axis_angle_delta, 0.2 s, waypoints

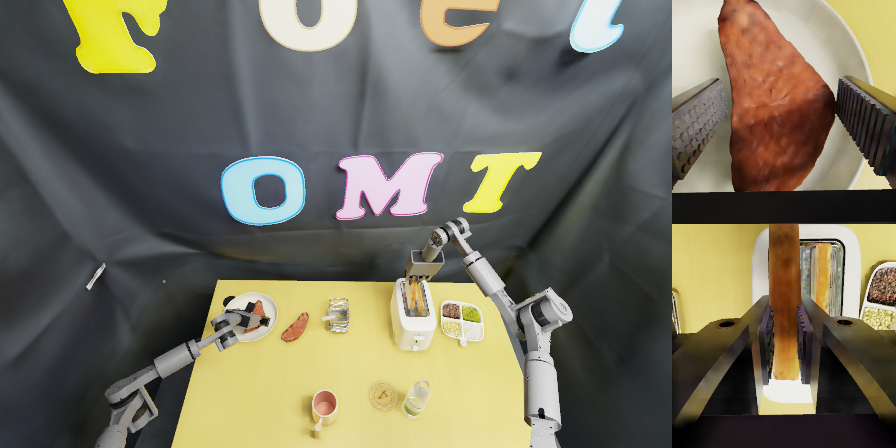R 666 -313 283, 25 -1 -97, 0 -100 1, 11. L 647 252 62, 52 -17 -84, -30 -95 0, 65. Camera -51 -6 1287, 70 -3 -71, -1 -100 3

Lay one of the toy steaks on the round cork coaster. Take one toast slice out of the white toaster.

right position: 0.0 0.0 1.2; rotation: 0.78 0.61 -0.16 0.6; gripper: 0.4
left position: 0.1 0.0 0.7; rotation: -0.32 0.04 0.95 0.5; gripper: 5.7
